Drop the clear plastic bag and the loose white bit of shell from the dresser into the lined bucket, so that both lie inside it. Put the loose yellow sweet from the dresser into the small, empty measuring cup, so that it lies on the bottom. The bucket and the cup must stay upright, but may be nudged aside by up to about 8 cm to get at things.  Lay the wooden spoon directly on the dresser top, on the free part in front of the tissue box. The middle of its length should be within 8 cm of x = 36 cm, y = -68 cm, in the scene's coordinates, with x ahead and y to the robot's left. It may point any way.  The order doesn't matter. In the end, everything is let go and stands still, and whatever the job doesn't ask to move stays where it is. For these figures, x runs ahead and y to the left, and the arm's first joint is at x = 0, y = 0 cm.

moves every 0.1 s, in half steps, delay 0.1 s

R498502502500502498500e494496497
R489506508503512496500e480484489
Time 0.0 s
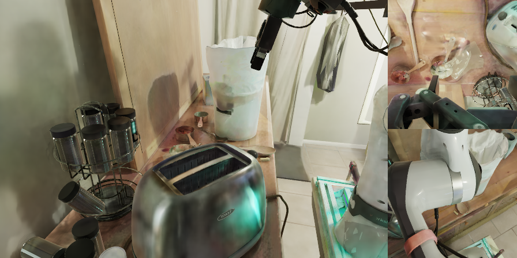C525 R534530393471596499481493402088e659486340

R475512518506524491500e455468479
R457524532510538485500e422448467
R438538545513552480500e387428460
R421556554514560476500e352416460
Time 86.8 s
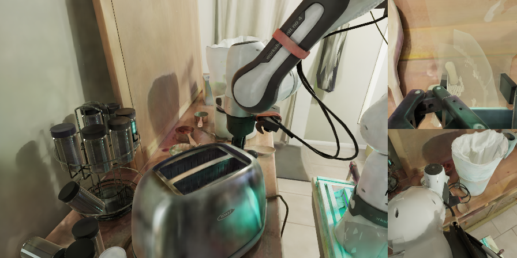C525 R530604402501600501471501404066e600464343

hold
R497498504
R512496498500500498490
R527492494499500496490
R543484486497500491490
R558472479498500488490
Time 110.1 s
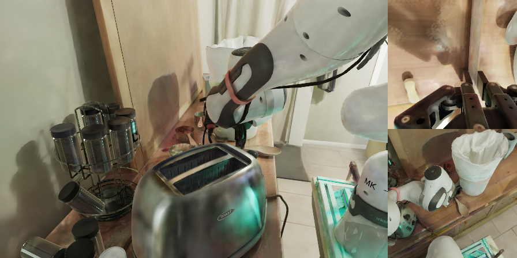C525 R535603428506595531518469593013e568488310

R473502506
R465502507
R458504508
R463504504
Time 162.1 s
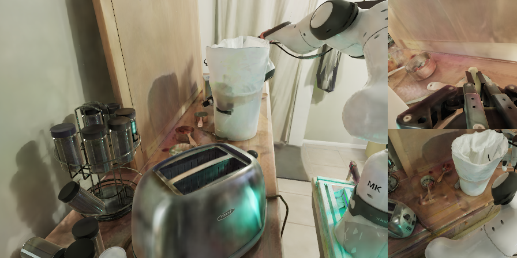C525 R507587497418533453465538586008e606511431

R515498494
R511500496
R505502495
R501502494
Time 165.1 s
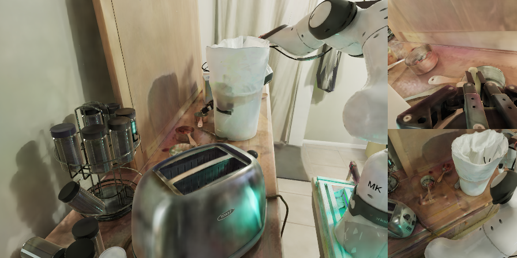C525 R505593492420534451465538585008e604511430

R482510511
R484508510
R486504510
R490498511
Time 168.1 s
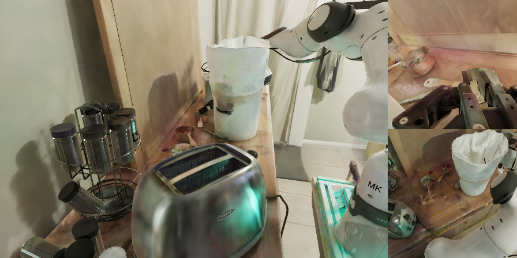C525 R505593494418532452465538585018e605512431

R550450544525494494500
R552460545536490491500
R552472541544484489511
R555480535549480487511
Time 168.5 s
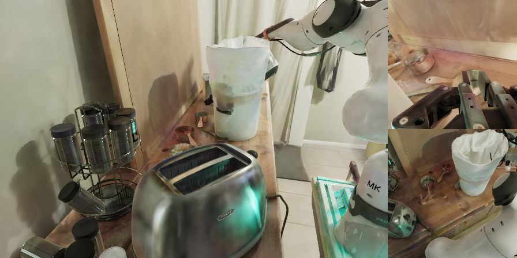C525 R511585500419537455465531588019e607509429

R565486524545476485528
R572492517541476484520
R571496513535476485519
R565496512528478488530
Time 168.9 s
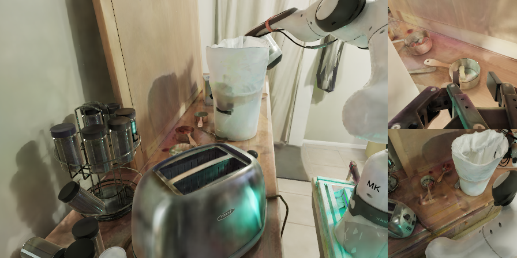C525 R519581503424549456459516590044e607505427

R554498515522480489521
R544500515520482489520
R538502516516484490511
R532504515515484492500
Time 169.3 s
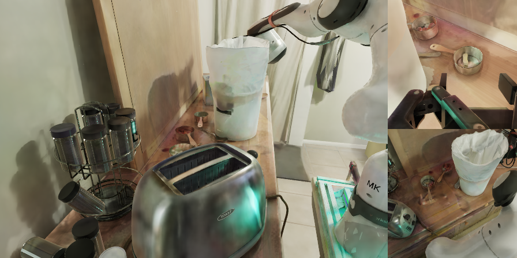C525 R525580504429555456454511588069e608503426

R530504515513486492500
R528504517513486492500
R525506518513486492500
R522506518513488492500
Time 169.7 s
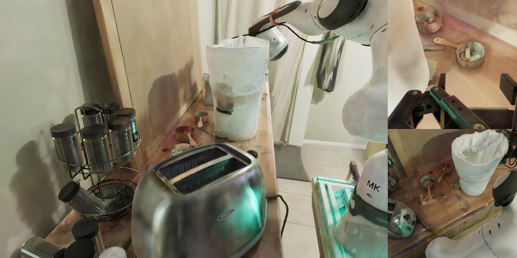C525 R529579505432558455451510586070e608503426

R516510515511490494500
R510512512509490495500
R508514511509490495500
R506514511509492495500
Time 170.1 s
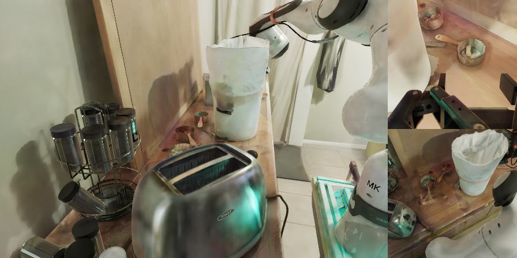C525 R530578506433559455449509586070e608503426

R506514513509492495500
R502512511507494497500
R501508508504496499500
R499506506
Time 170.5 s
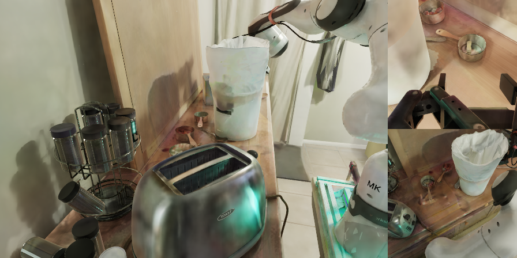C525 R531580507436562455447507585070e607504427

R501502504
hold
hold
hold
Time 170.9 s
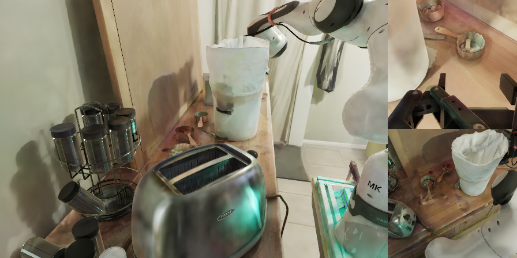C525 R531580507436562455446506584070e607505427

hold
hold
hold
hold
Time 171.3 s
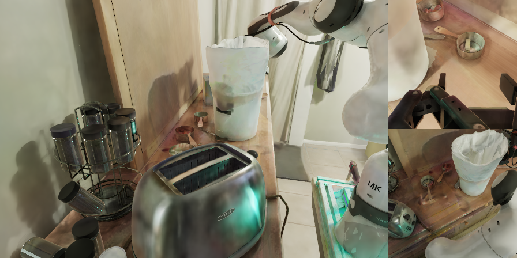C525 R531580507436562455446506584070e607505428

hold
hold
hold
hold
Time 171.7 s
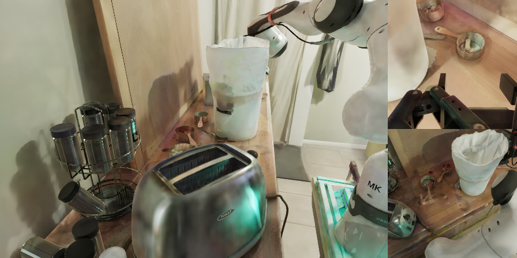C525 R531580507436562455446506584070e607505428

hold
hold
hold
hold
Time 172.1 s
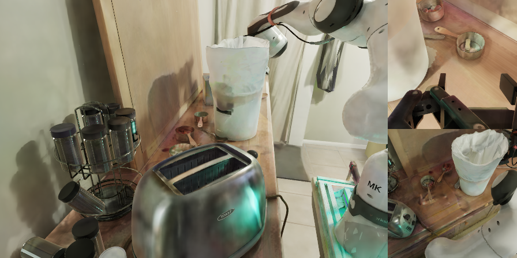C525 R531580507436562455446506584070e607505428

done
